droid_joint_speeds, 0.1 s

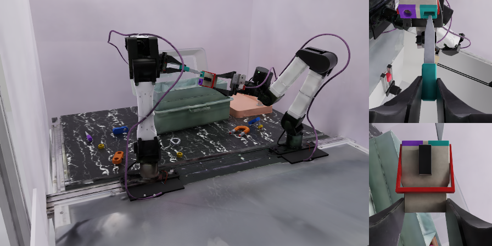R joints 28 69 14 71 -36 -62, 268 -77 243, 41 89 21, 21 -31 93, 49. L joints -11 89 86 -64 72 -39, 245 87 320, -5 -95 -29, 22 -30 93, 18. Camera -919 553 583, 86 -35 -37, -38 -93 0

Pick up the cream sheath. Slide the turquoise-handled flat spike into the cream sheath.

[0.00, 0.00, 0.00, 0.00, 0.02, 0.00, 0.94, 0.21, 0.13, 0.22, -0.70, 0.09, 0.64, 1.00]
